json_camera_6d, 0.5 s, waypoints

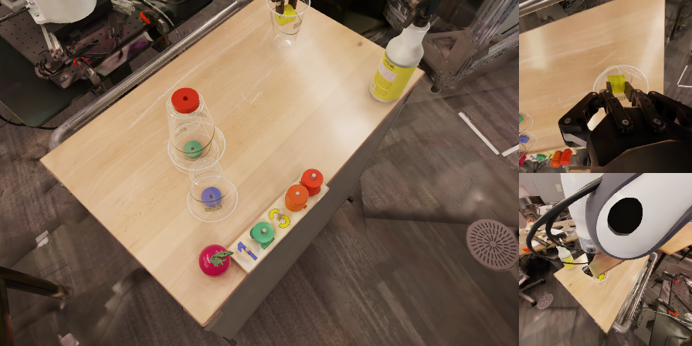R 57 -357 750, -4 46 88, 84 -46 28, 30. Camera 601, 1 -45 -89
{"arm": {"position": [0.057, -0.357, 0.750], "rotation": [-0.539, -0.756, 0.372, 0.841, -0.461, 0.281], "gripper": 0.030}}

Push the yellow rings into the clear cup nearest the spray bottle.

{"arm": {"position": [0.059, -0.353, 0.761], "rotation": [-0.531, -0.760, 0.375, 0.847, -0.465, 0.258], "gripper": 0.020}}
